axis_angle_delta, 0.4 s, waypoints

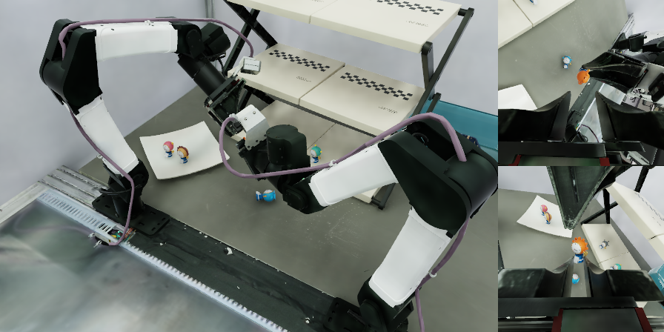R 197 73 157, 56 81 -19, 81 -47 35, 21. L 208 134 196, 4 -76 -65, -57 -54 61, 51. Camera -395 -261 700, 65 38 -65, 51 -86 0

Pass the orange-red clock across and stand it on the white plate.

right position: -0.2 -0.1 -0.6; rotation: -0.82 0.32 0.48 1.1; gripper: 0.5
left position: 0.0 0.2 -0.3; rotation: 0.51 0.86 -0.05 1.0; gripper: 5.2
